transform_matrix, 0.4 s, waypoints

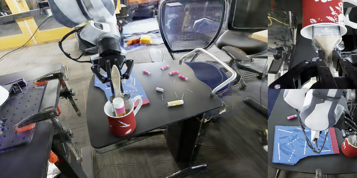R 388 -86 146, -10 -84 -54, 99 -11 0, 21. Camera 355 -441 414, 18 77 -61, 95 -30 -9
matrix: 0.057 0.994 -0.097 0.388 0.533 -0.113 -0.839 -0.086 -0.844 -0.003 -0.536 0.146; gripper: 0.021

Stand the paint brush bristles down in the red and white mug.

matrix: 0.063 0.993 -0.102 0.387 0.556 -0.120 -0.823 -0.085 -0.829 -0.005 -0.559 0.144; gripper: 0.001
